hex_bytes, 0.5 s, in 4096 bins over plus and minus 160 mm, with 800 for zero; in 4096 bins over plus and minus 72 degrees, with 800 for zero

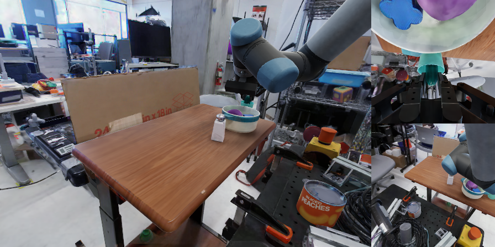R 243 160 687, 34 71 62, -88 0 48, 19. Camera 251, 2 38 92, 100 -6 0

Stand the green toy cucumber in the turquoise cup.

80480080180280E800946
